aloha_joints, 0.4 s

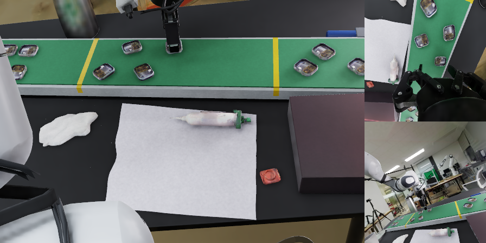R joints 19 35 -25 -104 24 137 60, 659 -39 106, 4 3 -100, 98 18 4, 83. Camera -123 -204 748, 63 14 -76, 9 -99 -11
[0.328, 0.619, -0.432, -1.812, 0.423, 2.386, 1.042, 0.95]

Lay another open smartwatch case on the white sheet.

[0.305, 0.756, -0.417, -1.630, 0.404, 2.299, 1.084, 0.99]
